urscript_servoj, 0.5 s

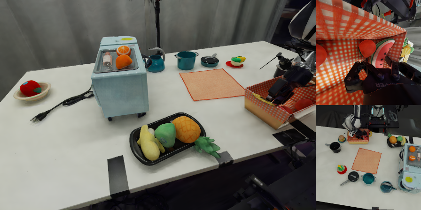R joints -43 31 6 -127 35 128 -67, 393 -174 45, 0 62 -79, -2 79 62, 70. Camera 139 386 437, 72 -30 -63, -40 -91 -3
servoj([-0.7511, 0.5483, 0.1013, -2.2164, 0.6038, 2.2324, -1.1762])
rq_move(55)

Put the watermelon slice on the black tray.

servoj([-0.7517, 0.5483, 0.1038, -2.2117, 0.6038, 2.2324, -1.1762])
rq_move(56)
